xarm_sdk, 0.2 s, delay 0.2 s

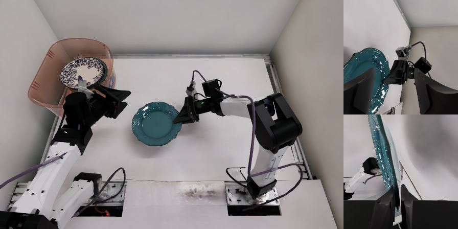R 278 -7 112, -6 92 -39, 1 -39 -92, 5. L 305 192 240, 86 -40 -33, 18 -37 91, 59. Camera -109 11 854, 49 0 -87, 0 -100 0
right.set_servo_cartesian([278.1, -7.2, 112.4, -112.8, 0.7, 3.3])
right.set_gripper_position(53)
left.set_servo_cartesian([304.7, 192.3, 239.7, 109.7, -14.4, 60.1])
left.set_gripper_position(576)

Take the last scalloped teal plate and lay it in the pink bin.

right.set_servo_cartesian([273.2, -7.3, 111.0, -112.2, 1.7, 4.4])
right.set_gripper_position(0)
left.set_servo_cartesian([304.8, 192.3, 239.9, 109.6, -14.3, 60.1])
left.set_gripper_position(584)
